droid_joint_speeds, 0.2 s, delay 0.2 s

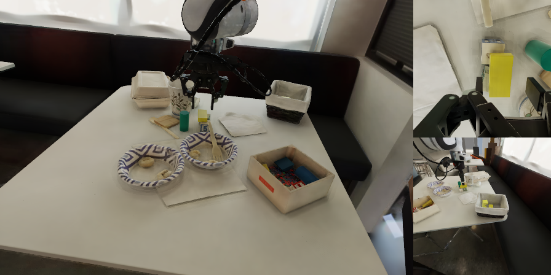R joints -11 46 -4 -88 3 135 39, 685 -182 71, 1 -1 -100, 82 57 0, 55. Camera 312 409 397, 43 -73 -53, -84 -54 6

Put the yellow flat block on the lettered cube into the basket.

[0.00, 0.01, 0.00, 0.00, 0.00, 0.00, 0.00, 0.38]
